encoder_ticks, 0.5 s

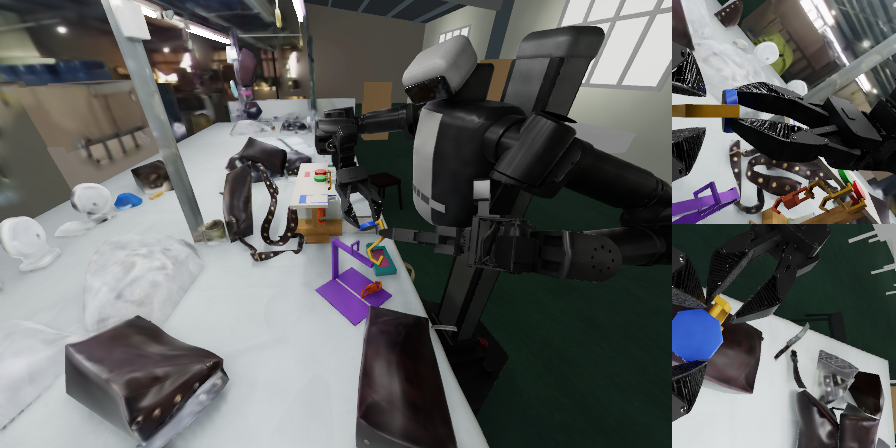R joints 102 -139 -104 -125 -81 37 15, 310 144 340, -10 88 -46, 99 5 -11, 43. L joints 64 17 36 -154 8 -12 -40, 276 186 331, 73 -65 -19, -64 -56 -53, 24. Camera 482 658 662, -15 -84 -52, -98 18 -1
3206,471,860,630,1130,2468,2217,43,2779,2241,2463,294,2135,1914,1594,24

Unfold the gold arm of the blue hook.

3206,471,860,630,1130,2468,2217,0,2821,2260,2486,301,2156,1884,1621,24
